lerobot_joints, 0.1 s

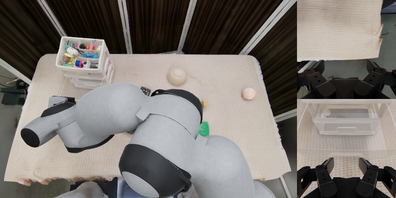R joints 33 42 32 -101 -78 125 74, 426 311 93, 62 -6 -78, -11 -99 -1, 53. L joints 15 -25 30 -141 16 119 80, 285 562 287, -2 2 -100, -100 1 2, 85. Camera 144 -36 845, 37 0 -93, -2 -100 -1
{"right_j1.pos": 33.5, "right_j2.pos": 41.5, "right_j3.pos": 31.8, "right_j4.pos": -100.6, "right_j5.pos": -78.5, "right_j6.pos": 125.3, "right_j7.pos": 74.0, "right_grip.pos": 62, "left_j1.pos": 14.9, "left_j2.pos": -24.8, "left_j3.pos": 29.6, "left_j4.pos": -141.4, "left_j5.pos": 15.8, "left_j6.pos": 118.5, "left_j7.pos": 80.4, "left_grip.pos": 100}

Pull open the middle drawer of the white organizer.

{"right_j1.pos": 33.8, "right_j2.pos": 40.4, "right_j3.pos": 31.8, "right_j4.pos": -102.1, "right_j5.pos": -78.7, "right_j6.pos": 123.9, "right_j7.pos": 74.9, "right_grip.pos": 55, "left_j1.pos": 14.9, "left_j2.pos": -24.8, "left_j3.pos": 29.6, "left_j4.pos": -141.4, "left_j5.pos": 15.8, "left_j6.pos": 118.5, "left_j7.pos": 80.4, "left_grip.pos": 100}
